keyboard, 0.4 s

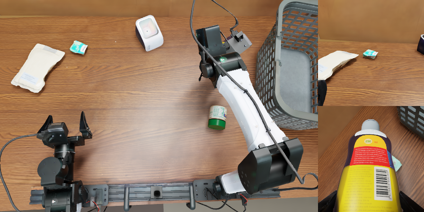R 228 670 394, 40 70 59, 62 27 -73, 56. L -270 712 182, -10 9 99, 99 -3 11, 98. Camera 903, 3 95 30, 100 -3 0

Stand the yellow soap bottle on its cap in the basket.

R> d54 r72 s3 i6 e7 j13 x41
